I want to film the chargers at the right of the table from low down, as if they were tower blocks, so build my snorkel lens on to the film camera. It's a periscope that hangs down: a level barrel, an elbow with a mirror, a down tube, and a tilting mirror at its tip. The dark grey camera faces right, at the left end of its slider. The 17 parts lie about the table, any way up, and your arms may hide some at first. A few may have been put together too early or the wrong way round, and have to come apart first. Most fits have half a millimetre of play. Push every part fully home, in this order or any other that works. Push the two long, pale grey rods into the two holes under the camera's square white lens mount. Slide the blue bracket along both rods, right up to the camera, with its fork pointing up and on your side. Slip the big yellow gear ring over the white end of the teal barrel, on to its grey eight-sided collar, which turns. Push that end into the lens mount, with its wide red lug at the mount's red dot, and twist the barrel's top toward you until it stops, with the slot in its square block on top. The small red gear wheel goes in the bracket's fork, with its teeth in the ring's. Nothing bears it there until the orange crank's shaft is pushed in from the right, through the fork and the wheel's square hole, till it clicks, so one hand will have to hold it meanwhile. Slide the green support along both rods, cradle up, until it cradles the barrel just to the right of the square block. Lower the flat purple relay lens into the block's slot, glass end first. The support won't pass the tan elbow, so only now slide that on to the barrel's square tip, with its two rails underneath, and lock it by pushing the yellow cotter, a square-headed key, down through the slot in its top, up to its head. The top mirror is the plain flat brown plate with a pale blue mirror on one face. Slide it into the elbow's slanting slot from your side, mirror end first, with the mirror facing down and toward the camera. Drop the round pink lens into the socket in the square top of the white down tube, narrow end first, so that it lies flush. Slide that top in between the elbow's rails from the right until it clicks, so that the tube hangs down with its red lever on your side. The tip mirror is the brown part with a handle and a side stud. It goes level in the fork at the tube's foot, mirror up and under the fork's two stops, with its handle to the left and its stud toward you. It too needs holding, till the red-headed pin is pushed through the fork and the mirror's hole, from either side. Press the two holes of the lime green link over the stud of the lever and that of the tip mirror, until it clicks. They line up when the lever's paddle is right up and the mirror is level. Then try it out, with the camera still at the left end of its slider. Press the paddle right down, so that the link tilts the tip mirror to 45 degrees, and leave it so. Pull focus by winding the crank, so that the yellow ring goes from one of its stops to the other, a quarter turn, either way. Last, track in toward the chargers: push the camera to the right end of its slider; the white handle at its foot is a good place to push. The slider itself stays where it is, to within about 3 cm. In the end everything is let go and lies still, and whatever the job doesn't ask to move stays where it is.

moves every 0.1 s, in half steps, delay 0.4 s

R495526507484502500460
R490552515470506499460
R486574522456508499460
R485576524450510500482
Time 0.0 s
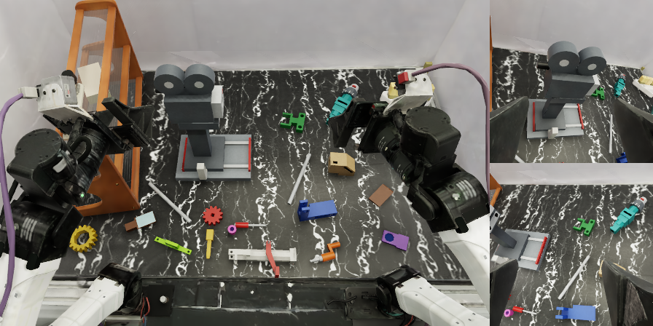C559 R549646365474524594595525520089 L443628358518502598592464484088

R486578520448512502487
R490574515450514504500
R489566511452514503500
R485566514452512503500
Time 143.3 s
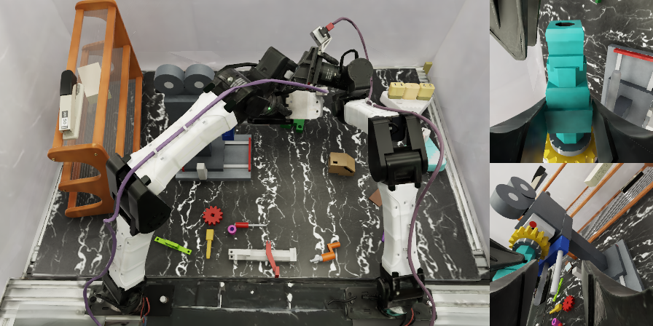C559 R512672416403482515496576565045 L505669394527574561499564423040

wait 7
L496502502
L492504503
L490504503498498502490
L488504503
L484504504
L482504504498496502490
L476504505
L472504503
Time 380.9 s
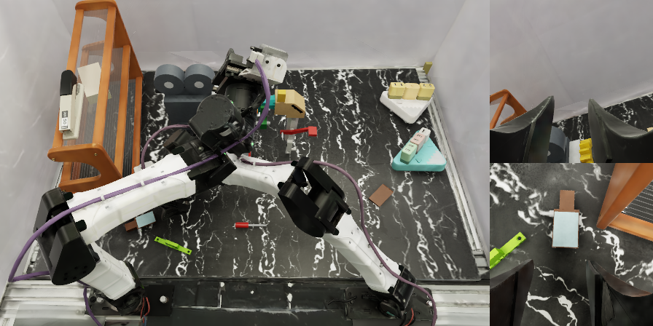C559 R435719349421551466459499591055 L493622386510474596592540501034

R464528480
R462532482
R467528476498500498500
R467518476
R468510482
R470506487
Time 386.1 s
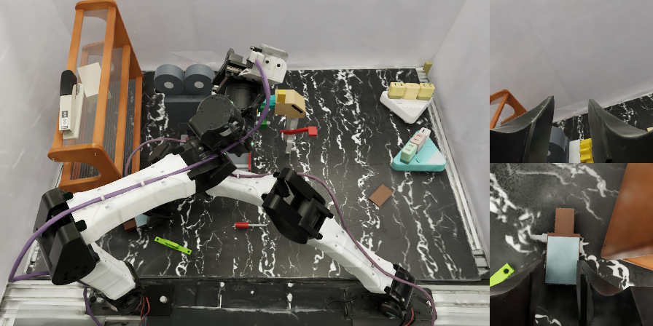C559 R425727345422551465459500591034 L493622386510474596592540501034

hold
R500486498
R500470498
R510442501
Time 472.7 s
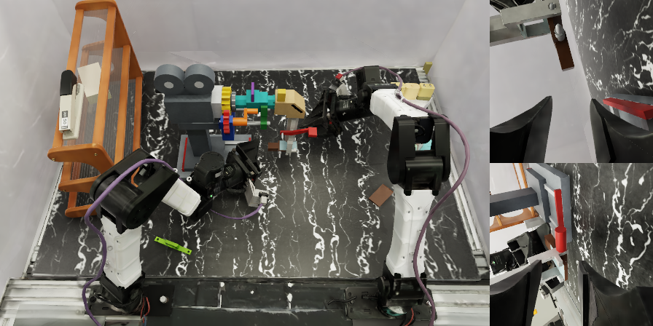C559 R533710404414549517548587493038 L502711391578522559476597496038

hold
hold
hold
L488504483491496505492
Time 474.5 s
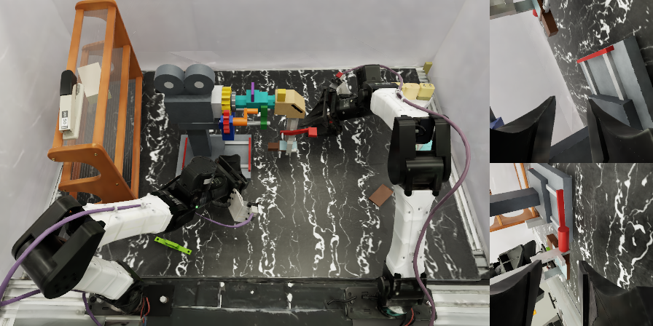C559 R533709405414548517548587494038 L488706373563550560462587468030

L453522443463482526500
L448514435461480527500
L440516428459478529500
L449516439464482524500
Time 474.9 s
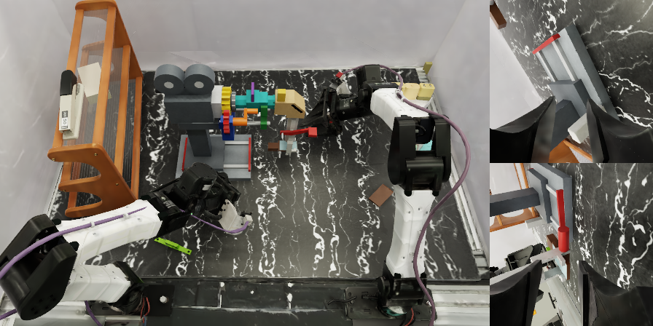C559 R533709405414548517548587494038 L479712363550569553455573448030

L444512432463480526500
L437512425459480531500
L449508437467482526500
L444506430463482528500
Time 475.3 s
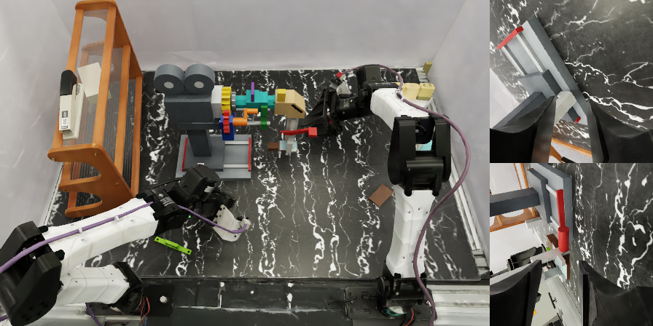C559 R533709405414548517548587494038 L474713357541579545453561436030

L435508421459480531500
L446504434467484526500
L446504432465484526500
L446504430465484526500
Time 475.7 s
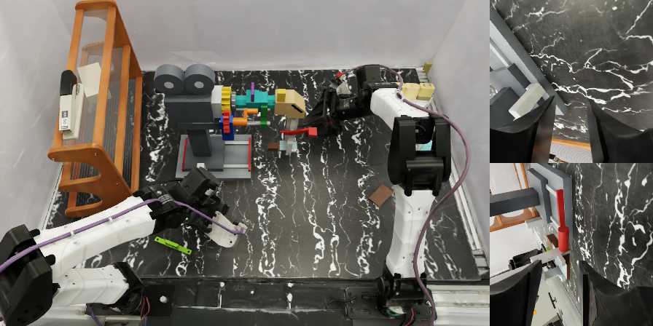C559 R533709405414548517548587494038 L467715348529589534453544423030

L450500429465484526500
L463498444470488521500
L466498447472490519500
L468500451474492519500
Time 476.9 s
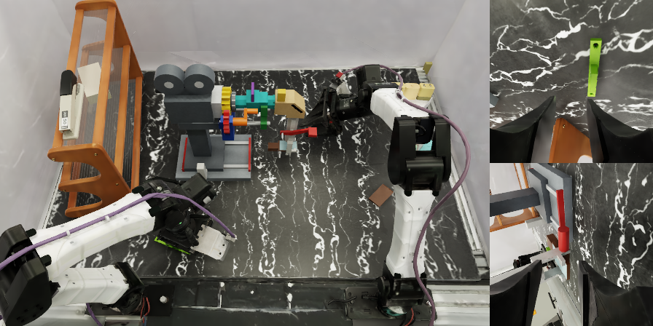C559 R533709405414548517548587494038 L453717331507599510461512409030

L485492476485498512500
L487492477487498510500
L488492479487498510500
L490492481489498509500
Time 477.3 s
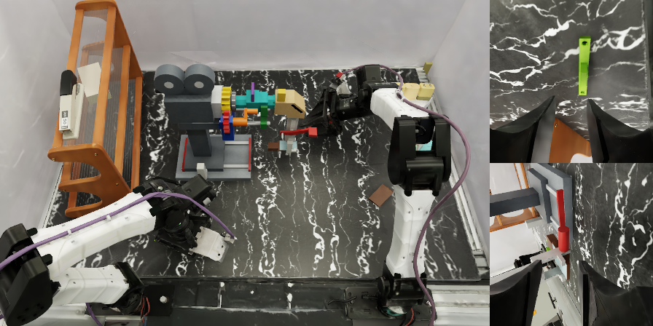C559 R533709405414548517548587494038 L452717329505600506462507408030

L490494481489498509500
L488496483491498509500
L488498487495500507500
L493500493
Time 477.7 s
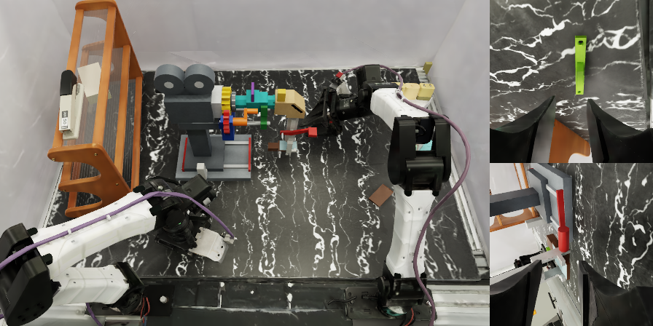C559 R533709405414548517548587494038 L451717329504600504463506407030

hold
hold
hold
hold
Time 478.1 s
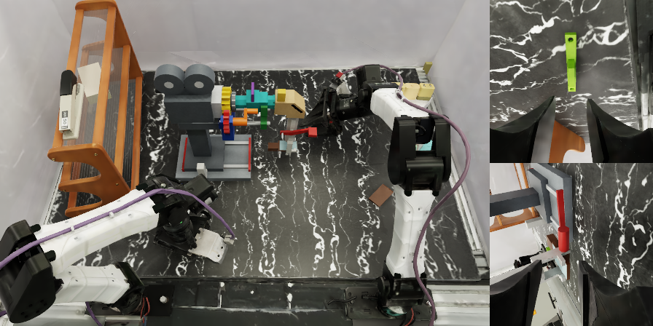C559 R533709405414548517548587494038 L450716327500600500464500407030

L498512502500500500512
L496524502500500500512
L494536505500500500509
L490546503
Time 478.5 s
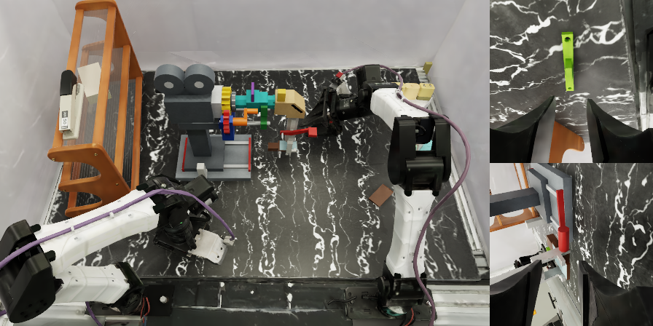C559 R533709405414548517548587494038 L450716326500600500463500407030

L488552503
L491548505
L493540507
L493534507
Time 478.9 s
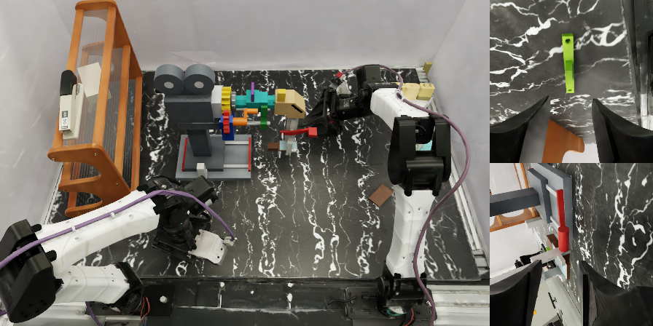C559 R533709405414548517548587494038 L450718326500600500463500407042

L493532507
L491534505
L490534503
L490532503
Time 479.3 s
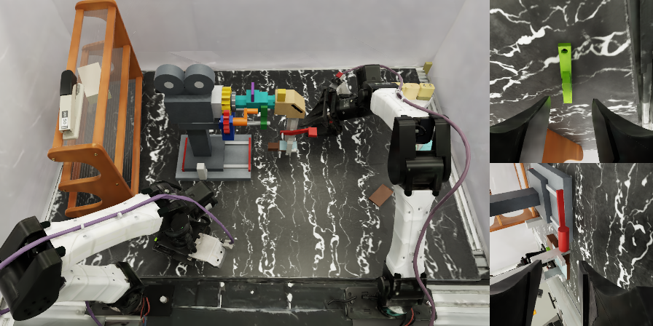C559 R533709405414548517548587494038 L449723326499600499464499407042

L490530503
L490526503
L490522501
L492518501
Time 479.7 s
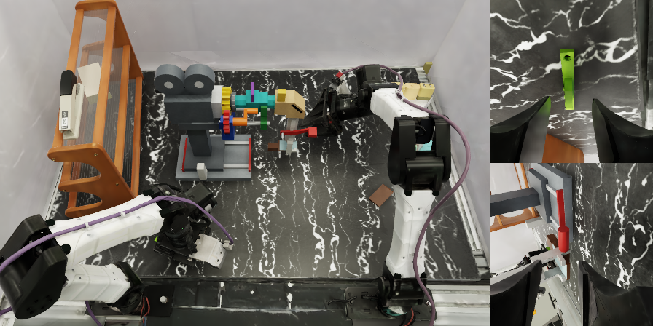C559 R533709405414548517548587494038 L449725327500600500464500407042

L490516499
L490516497
L490514497
L492512497
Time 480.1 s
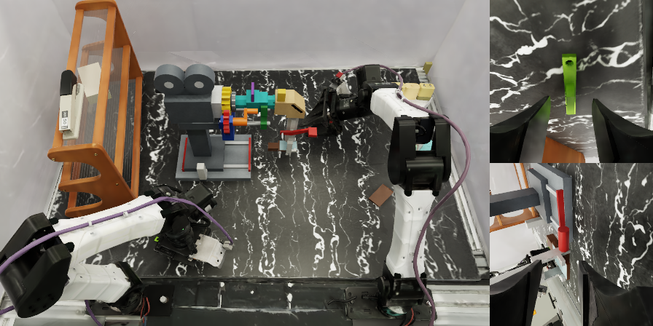C559 R533709405414548517548587494038 L449727327500600500464500407042

L496506500
hold
hold
hold
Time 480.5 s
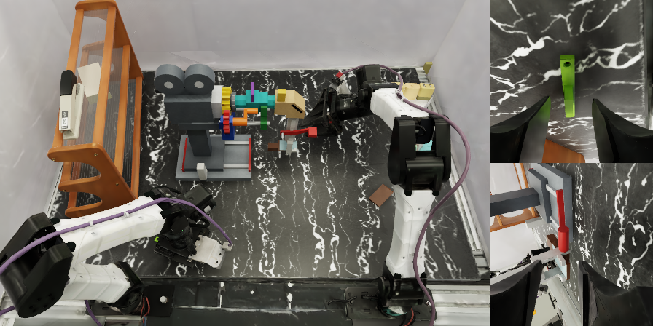C559 R533709405414549517548587494038 L448729327500600500464500407042

hold
hold
L498500498500500500460
L498500498500500500460
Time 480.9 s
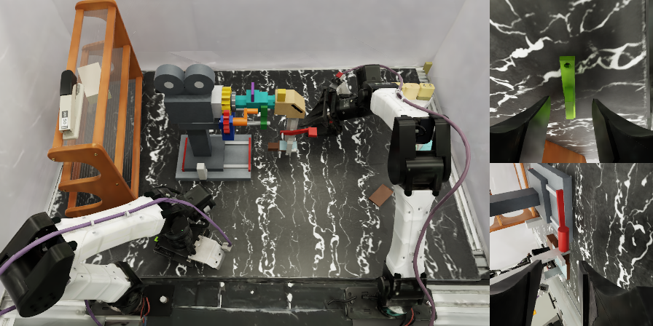C559 R533709405414549517548587494038 L448729327500600500463500407042

L498500498500500498472
L500500500500498498494
L500500500502500498493
L502500498500500498493
hold
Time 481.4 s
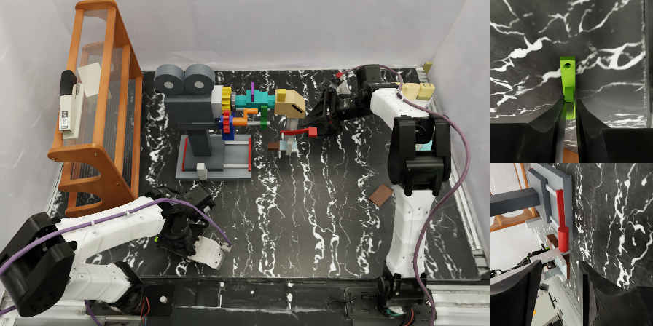C559 R533709405414549517548587494038 L448729327499600500463499407008

hold
hold
hold
R511498473496498496500 L500490500
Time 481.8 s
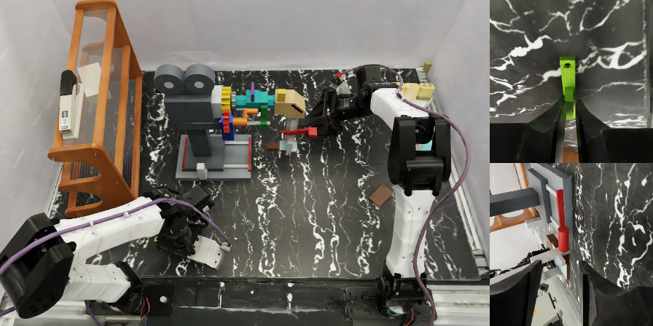C559 R533709405414549517548587494038 L447729327500600500463500407008

R520496443489496493500 L500480500
R528492424485496492500 L500472500
R535488403481496490500 L500450502
R537486397479494490500 L501430506
R533492400479494490500 L505420509
R532496396477492491500 L516436516507492493493
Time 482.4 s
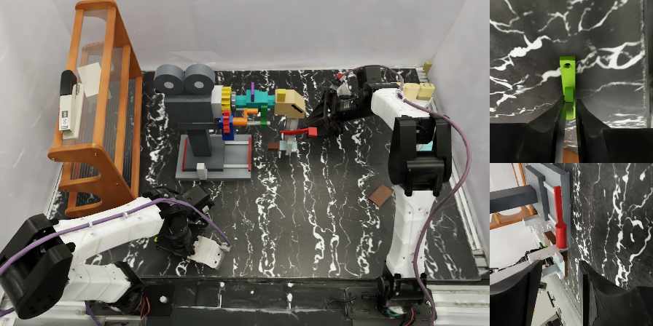C559 R534710402415550516550587493038 L447729327500600499463500407008

R532500390475492489500 L522458520511484489493
R532498392473492489500 L529472525512478485493
R523498417479494492500 L544472535519470476493
R512498444483496496500 L560468548525466469493
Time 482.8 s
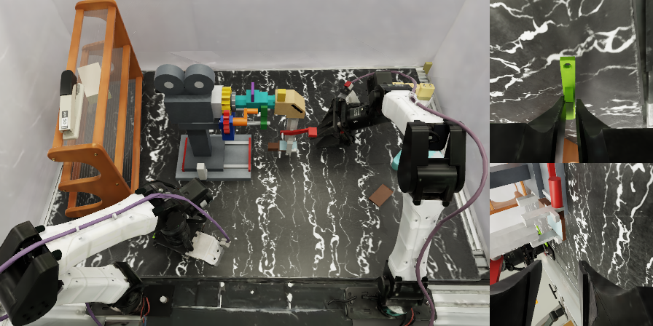C559 R539707391417555511554584489038 L448722327502600500463501407008

R504504463488498499500 L573464558530460460493
R501506470488498499500 L580462563532458458493
R501504474490500501500 L584462565533456456493
R501502476490500501500 L586460567535456456493
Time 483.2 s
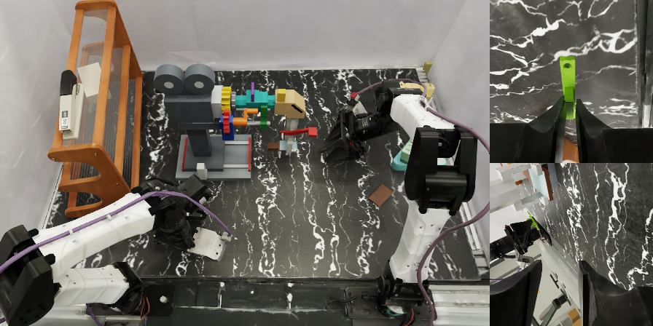C559 R544705380419559505558580485038 L450720328507600503470505405008

R502502480492500501500 L586460567535456456493
R501498488 L580460569537456456493
R501498494 L576462568535454456493
L574464566535454456493
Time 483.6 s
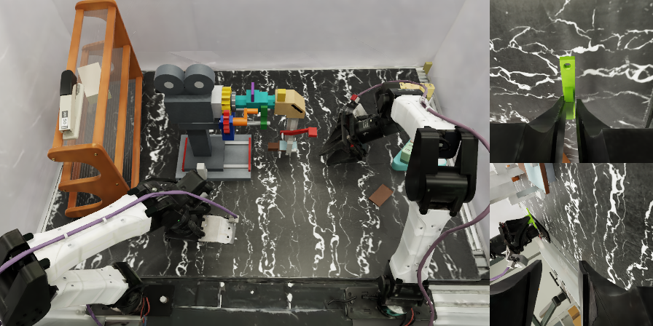C559 R544706378420560503558580484038 L458718334520597516489519402008

L574462566535452456493
L576460568537452454493
L576460570537450454493
L575462572535450454493
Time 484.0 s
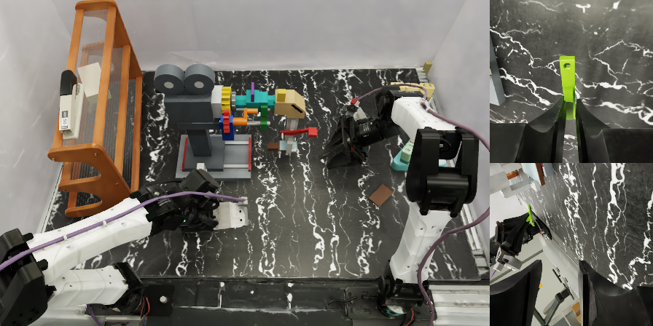C559 R544706376420560501558579482038 L468715340533589532510531405008

L575460572535450452493
L575454572537450450493
L574450570539450449493
L572446570538450447493
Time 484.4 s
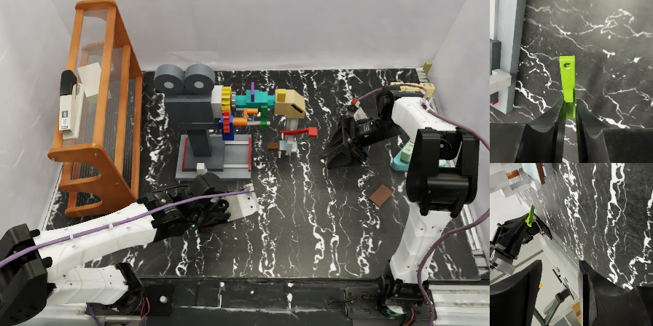C559 R544706376420560501558579482038 L477713346540578548531538413008

L570444571538448445493
L568442569538448445493
L570440567540448443493
L570436567540448443493
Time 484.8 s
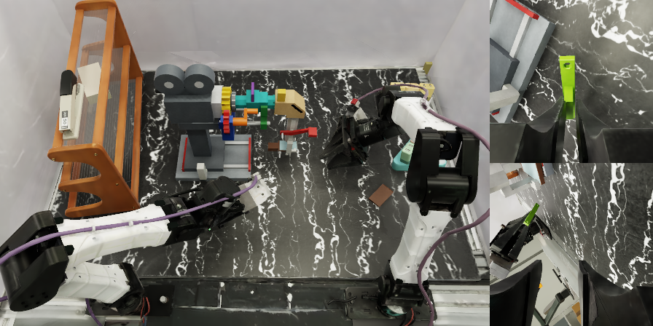C559 R544706376420560501558579482038 L486713352541565564551541425008

L572426568541448439493
L574416570541448437493
L578406570543448433493
L578404566543448433493
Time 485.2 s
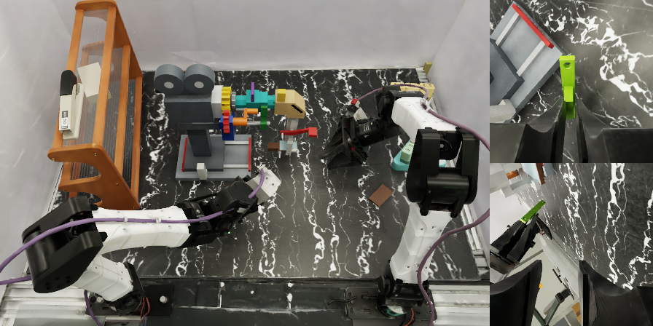C559 R544706376420560501558579482038 L494713359536551578569541441008

L556416548536458444493
L547422543532460448493
L539426538529464450493
L542430537529464450493
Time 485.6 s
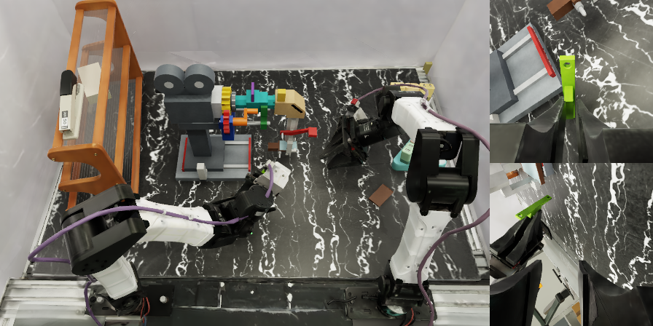C559 R544706376420560501558579482038 L502712366528535589584535460008

L535440526524472459493
L529444521520474462493
L526446519518476464493
L528446519518476464493
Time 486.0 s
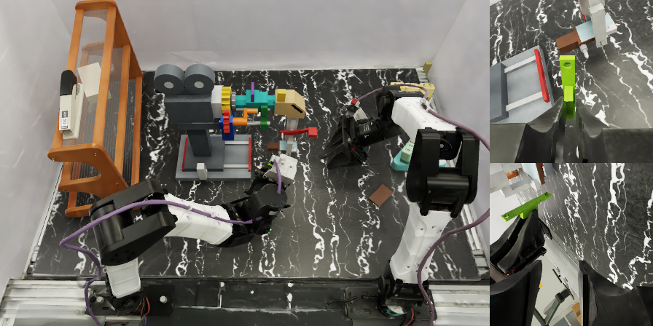C559 R544706376420560501558579482038 L509707372520521596593526475008

L528454517516478466493
L526458513517480468493
L524458513517480470493
L521458512515482470493
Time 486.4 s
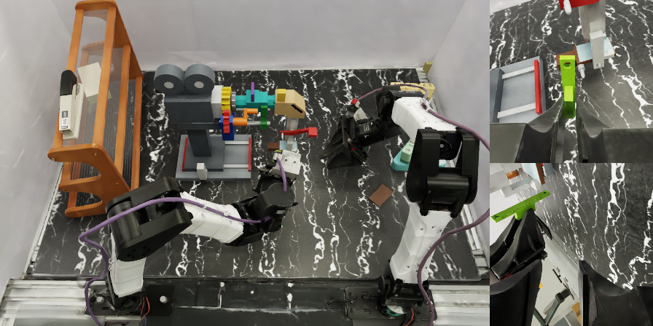C559 R544706376420560501558579482038 L512705374513513598597519484008

L517460508511484475493
L513462505510488479493
L510464503508490481493
L510468503508492483493
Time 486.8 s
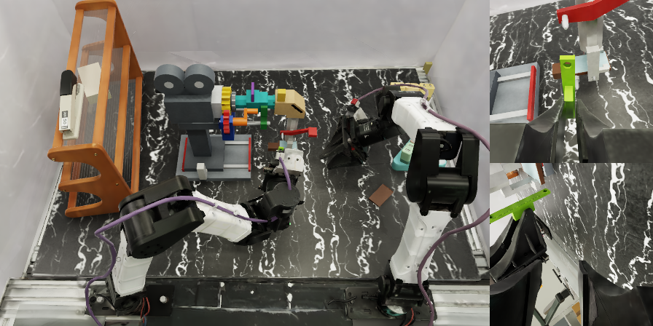C559 R544706376420560501558579482038 L514704376508508599599513490008

L510470503508492483493
L510472501506492485493
L506484499505496491493
L502494500
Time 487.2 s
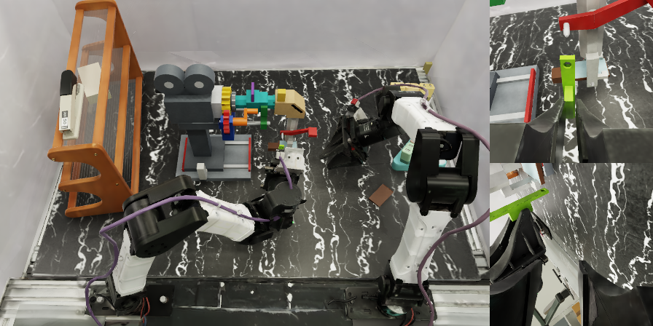C559 R544706376420560501558579482038 L515703377506506600599511493008

hold
L498506500
L500504500
hold
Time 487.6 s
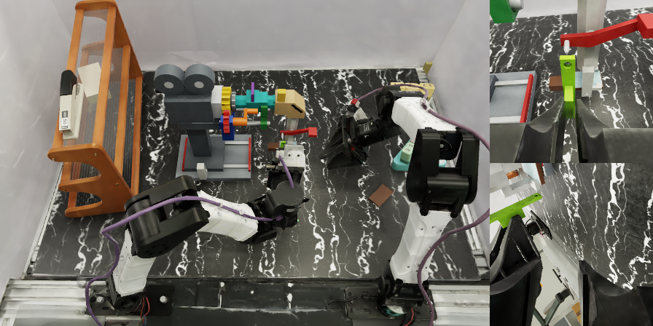C559 R544706376420560501558579482038 L516699377503503600600504497008

hold
hold
hold
hold
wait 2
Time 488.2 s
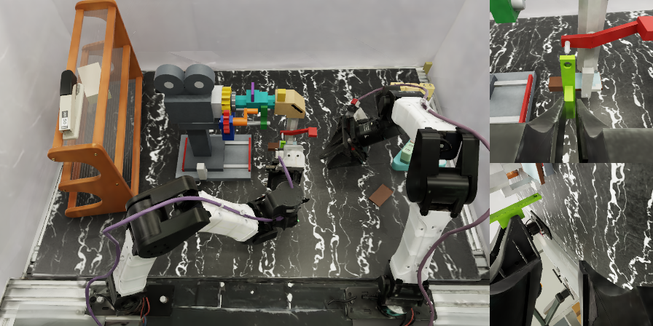C559 R544706376420560501558579482038 L516699377503502600600503497008

hold
hold
L498504500
L498504500
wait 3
L497504506
L497502512498500500493
L498504518
L500502520
L498500522
L502496516
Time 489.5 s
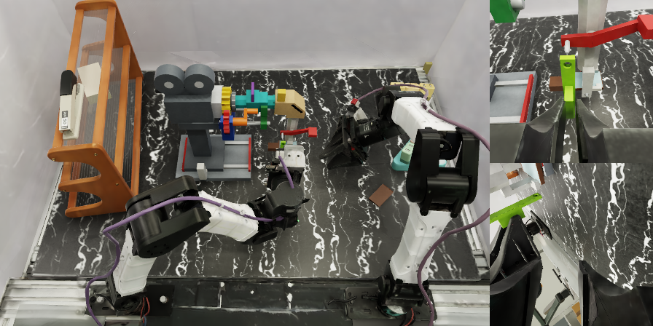C559 R544706376420560501558579482038 L516699377503502600600504497008

L505494511499500494493
L507492509501500494493
L507492509501500492493
L507488509501500492493
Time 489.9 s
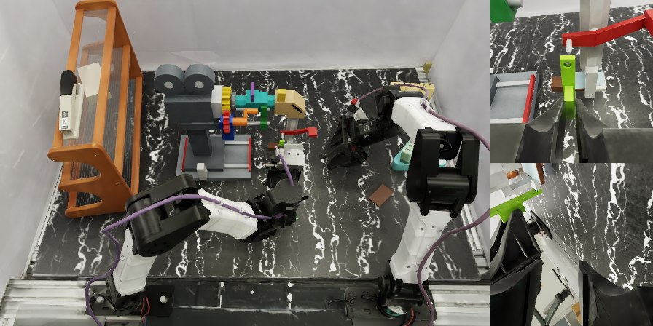C559 R544706376420560501558579482038 L515700379503504600600506497008

L505490508501500492493
L503492506501500494493
L500496502
hold
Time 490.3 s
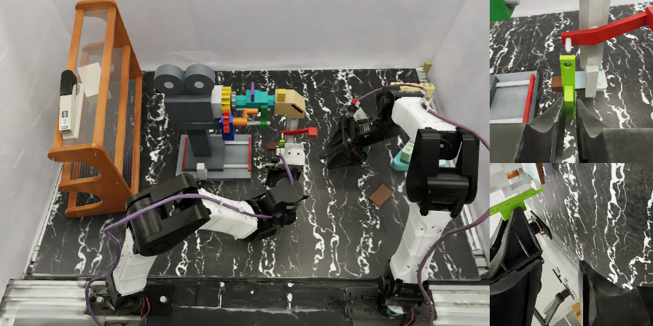C559 R544706376420560501558579482038 L516701379504504600600507496008

hold
L500498504
L499498508500502500493
L499498512
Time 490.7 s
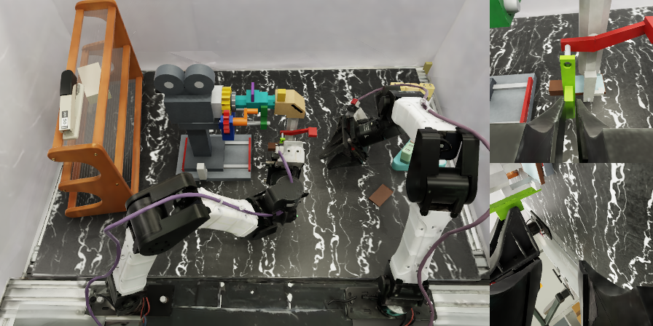C559 R544706376420560501558579482038 L516700380504504600600504496008

L499498512
L501496512500504498493
L501498510
L501498506
hold
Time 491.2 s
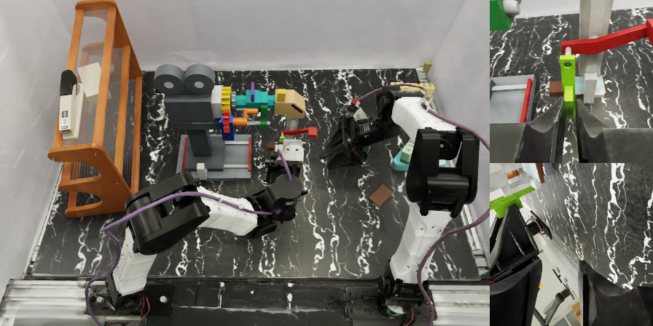C559 R544706376420560501558579482038 L516700381504504600600504496008

hold
hold
L499498506502496500493
L495500513504492500493
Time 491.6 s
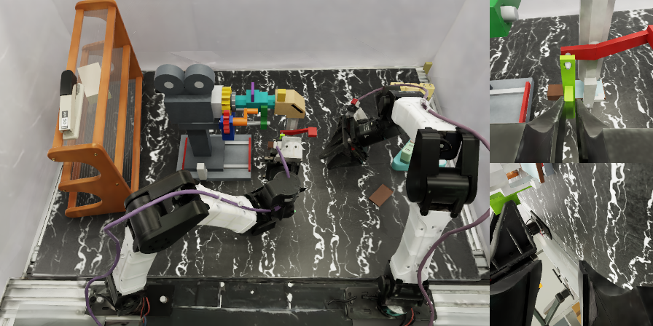C559 R544706376420560501558579482038 L516699383506504600600503494008

L494498519506492499493
L492496521506492499493
L490496517504494500493
L490494515502494500493
L490494517
L490494517
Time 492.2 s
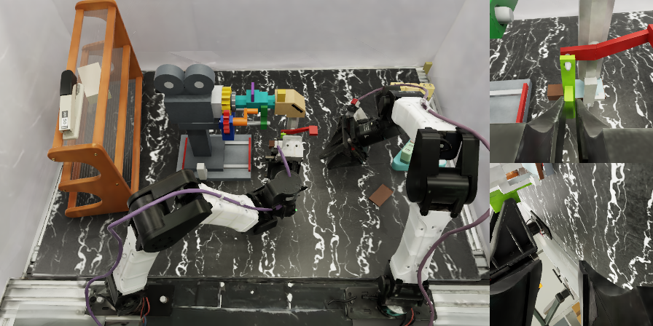C559 R544706376420560501558579482038 L517700384505503600600502495008

L490496515
L487496513
L487496512
L487496512
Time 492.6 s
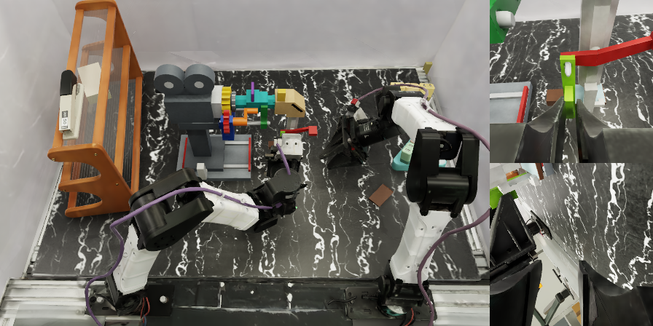C559 R544706376420560501558579482038 L517699385505502600600502495008

L487496512
L487496512
L487496512
L487496510
L487496510
L489496507
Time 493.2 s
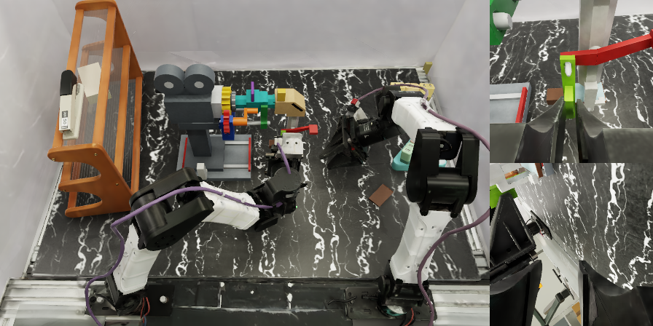C559 R544706376420560501558579482038 L517699386505502600600501495008

L489496507
L489496507
L495498507506492499493
L501498506512488497493
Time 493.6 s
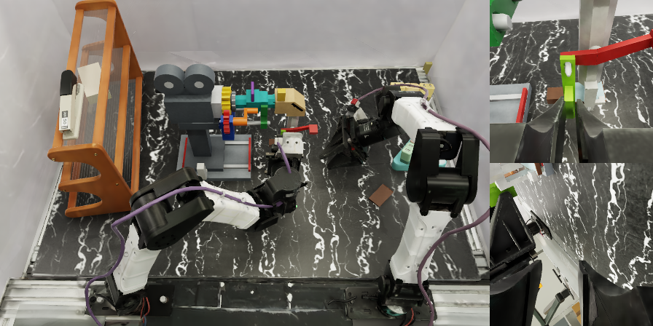C559 R544706376420560501558579482038 L517699386505502600600502495008

L497498510512486497493
L493494511508488497493
L489494509504494500493
L487492513502494500493
L486490518504494498493
L486490516502496498493
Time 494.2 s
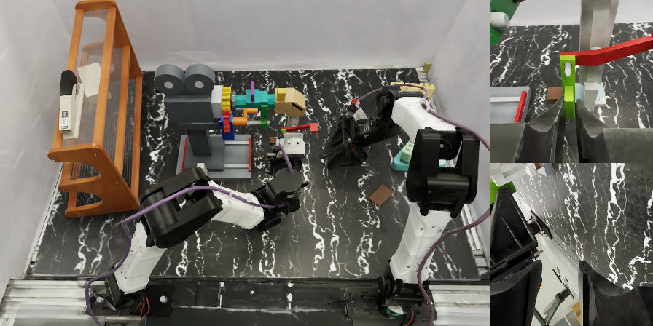C559 R544706376420560501558579482038 L518700387501498600600500499008

L484490516500498498493
L484490516
L484490516
L484490516
